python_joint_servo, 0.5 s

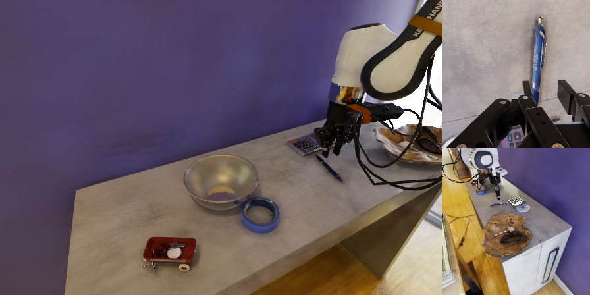R joints 29 24 -7 -136 5 160 35, 466 178 61, 0 -2 -100, 29 96 -2, 35. Camera 143 754 443, 74 -42 -53, -51 -86 -3
arm.servo_j([0.513, 0.413, -0.130, -2.373, 0.090, 2.784, 0.617])
arm.gripper.move(0.035)

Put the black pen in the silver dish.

arm.servo_j([0.523, 0.385, -0.131, -2.409, 0.109, 2.799, 0.645])
arm.gripper.move(0.034)
